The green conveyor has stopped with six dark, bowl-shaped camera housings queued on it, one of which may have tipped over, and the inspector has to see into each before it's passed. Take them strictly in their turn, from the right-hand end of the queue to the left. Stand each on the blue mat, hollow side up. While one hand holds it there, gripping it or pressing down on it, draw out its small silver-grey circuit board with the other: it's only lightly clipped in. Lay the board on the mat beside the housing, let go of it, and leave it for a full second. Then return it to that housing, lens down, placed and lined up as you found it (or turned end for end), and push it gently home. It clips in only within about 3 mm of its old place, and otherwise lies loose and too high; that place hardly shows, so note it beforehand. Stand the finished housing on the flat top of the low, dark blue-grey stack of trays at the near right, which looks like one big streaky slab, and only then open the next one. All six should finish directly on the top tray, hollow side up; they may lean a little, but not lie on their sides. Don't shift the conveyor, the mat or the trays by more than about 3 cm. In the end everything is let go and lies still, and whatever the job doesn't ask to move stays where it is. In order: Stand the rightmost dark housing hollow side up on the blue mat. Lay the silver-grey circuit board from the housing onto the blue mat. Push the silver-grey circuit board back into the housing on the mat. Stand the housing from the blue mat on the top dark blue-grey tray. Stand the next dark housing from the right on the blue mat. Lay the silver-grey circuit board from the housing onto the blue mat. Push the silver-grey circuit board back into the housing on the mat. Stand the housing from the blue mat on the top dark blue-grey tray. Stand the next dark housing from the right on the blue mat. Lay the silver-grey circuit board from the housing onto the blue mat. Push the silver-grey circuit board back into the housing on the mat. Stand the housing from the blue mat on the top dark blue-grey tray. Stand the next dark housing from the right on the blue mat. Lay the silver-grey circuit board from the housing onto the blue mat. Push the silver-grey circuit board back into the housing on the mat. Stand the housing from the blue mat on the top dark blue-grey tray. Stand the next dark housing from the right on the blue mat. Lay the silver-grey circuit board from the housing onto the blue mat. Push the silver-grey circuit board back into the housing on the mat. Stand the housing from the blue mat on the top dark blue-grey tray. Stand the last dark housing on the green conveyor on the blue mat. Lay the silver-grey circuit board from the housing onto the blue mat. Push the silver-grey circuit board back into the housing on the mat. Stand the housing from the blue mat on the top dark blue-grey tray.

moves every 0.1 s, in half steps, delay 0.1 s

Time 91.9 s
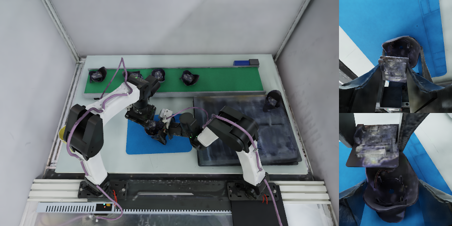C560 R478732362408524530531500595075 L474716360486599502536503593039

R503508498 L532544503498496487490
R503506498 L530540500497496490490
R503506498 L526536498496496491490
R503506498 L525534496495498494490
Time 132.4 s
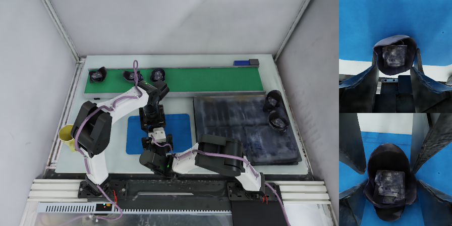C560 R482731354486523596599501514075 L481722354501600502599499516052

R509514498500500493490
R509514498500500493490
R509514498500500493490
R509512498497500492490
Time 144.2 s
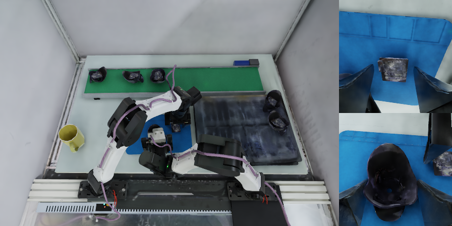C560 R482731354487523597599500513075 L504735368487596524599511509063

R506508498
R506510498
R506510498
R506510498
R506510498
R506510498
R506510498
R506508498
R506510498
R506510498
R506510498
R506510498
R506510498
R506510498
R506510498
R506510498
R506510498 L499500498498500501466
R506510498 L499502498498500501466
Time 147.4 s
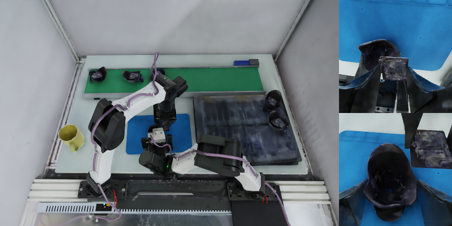C560 R482731354487523597599500513074 L490717359488599510599511509039

R506510498 L455530471485504496490
R506510498 L475522486491504494490
R506510498 L489524496495504494490
R506510498 L496528498496504495490
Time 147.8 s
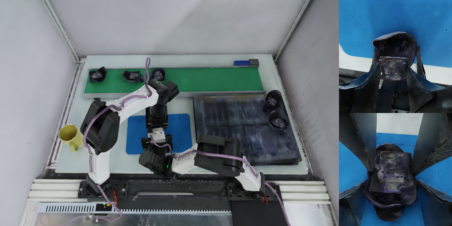C560 R482731354487523597599500513074 L482720353488599503599512507039

R506510498 L498532497
R506510498 L499530498
R506510498 L499530498
R506510498 L499530498
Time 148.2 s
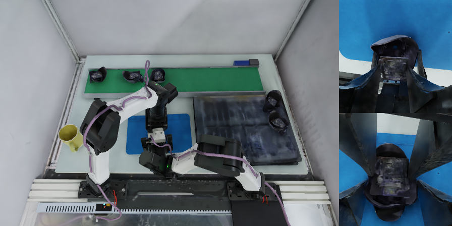C560 R482731354487523597599500513074 L482724353489599503599511507039

R506510498 L498530497
R506508498 L499526498
R506510498 L499520498
R506510498 L500516500
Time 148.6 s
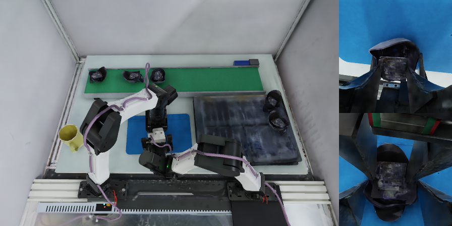C560 R482731354487523597599500513074 L482726353489599503599511507039

R506510498 L499516498
R506510498 L498514497
R506510498 L498514497
R506510498 L498512497
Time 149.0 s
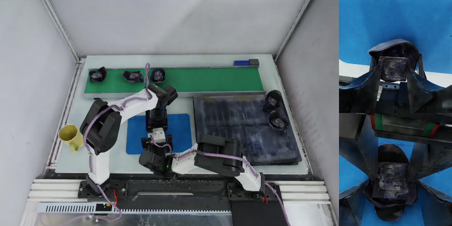C560 R482731354487523597599500513074 L482726353489599503599510506039

R506510498 L497508500
R506510498 L497506500
R506510498 L497506500
R506508498 L496506501
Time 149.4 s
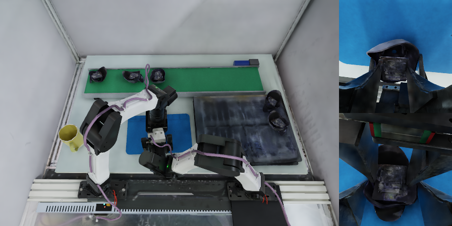C560 R482731354487523597599500513074 L482727352490599502599510505039

R506510498 L497504500
R506510498 L498504501
R506510498 L499504498
R506510498
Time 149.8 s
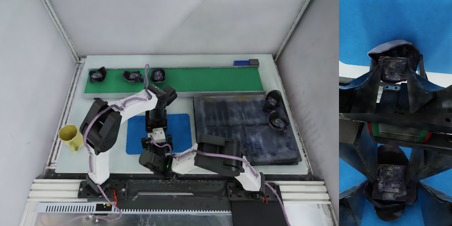C560 R482731354487523597599500513074 L482727352490599502599510506039

R506508498
R506508498
R506510498
R506510498
R506508498
R506508498
R506510498 L500502500498498501490
R506510498 L499504498
R506510498 L499504498497498502490
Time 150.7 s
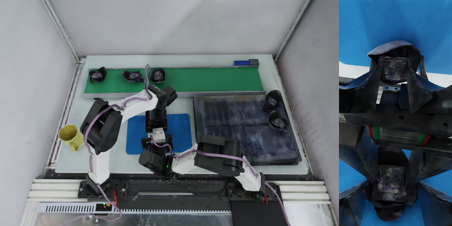C560 R482731354487523597599500513074 L482728352489599502599511505039

R506510498 L500504500
R506510498
R506510498 L500500500
R506508498 L500500500497500500490
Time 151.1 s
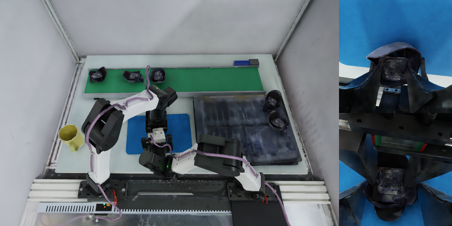C560 R482731354487523597599500513074 L481729352488599500599512505039

R506510498 L500502500
R506510498 L502506499
R506510498 L500506500496498501490
R506510498 L502510499
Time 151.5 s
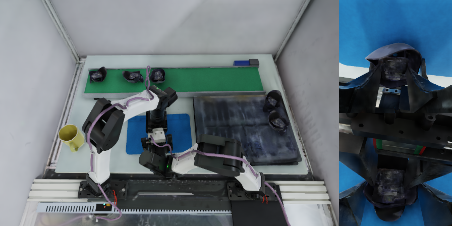C560 R482731354487523597599500513074 L481730352488599499599512505039

R506510498 L502512499496498501490
R506510498 L501508502
R506508498 L500508500
R506510498 L500508500
R506510498 L501508502
R506508498 L500508500
R506508498 L500508500
R506508498 L501506502
R506508498 L500506500
R506508498 L500506500
R506508498 L500506500
R506508498 L500506500
R506508498 L500506500
R506508498 L500506500
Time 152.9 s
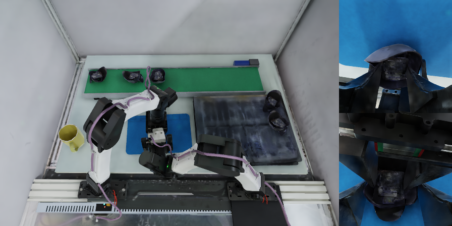C560 R482731354487523597599500513074 L481730352488599498599512506039

R506508498 L500506500498500501519
R506508498 L500506500498500501519
R506508498 L500504500498500501516
R506508498 L496498495
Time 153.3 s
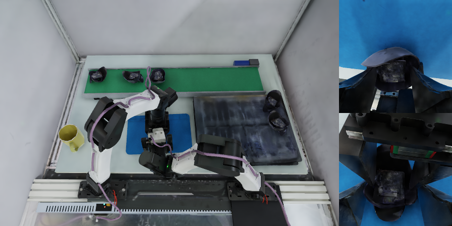C560 R482731354487523597599500513074 L482731353489599498599511507053

R506508498 L496498491
R506508498 L496498491
R506508498 L494498492
R506508498 L496468498498498504500
R506508498 L497440502498496504500
R506508498 L487414510498486504500
R506508498 L478398517500478503500
